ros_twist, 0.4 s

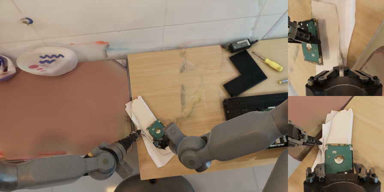R 330 -50 63, 36 24 -90, 56 -83 0, 68. L 353 37 26, 45 -46 -76, -36 69 -63, 9. Camera 186 36 1085, 29 -3 -96, -12 -99 0

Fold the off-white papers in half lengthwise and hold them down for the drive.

right_twist: {linear: {x: 0.000, y: -0.002, z: 0.001}, angular: {x: 0.00, y: 0.00, z: 0.00}}
right_gripper: {position: 0.027}
left_twist: {linear: {x: -0.001, y: -0.001, z: 0.000}, angular: {x: 0.00, y: 0.00, z: 0.00}}
left_gripper: {position: 0.000}
